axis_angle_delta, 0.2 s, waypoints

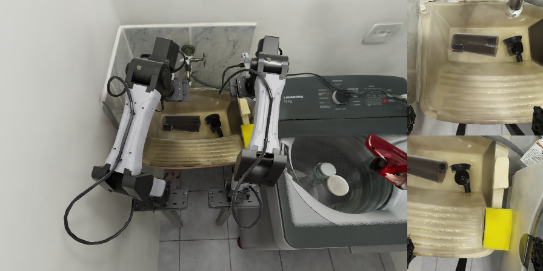R 302 -177 477, 42 7 -91, 12 -99 -2, 94. L 274 87 511, 47 0 -88, 0 -100 0, 94. Camera -184 -5 1088, 47 -3 -88, -3 -100 1

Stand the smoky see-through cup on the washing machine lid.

right position: 3.1 1.8 -2.7; rotation: 0.04 -0.07 1.00 9.6
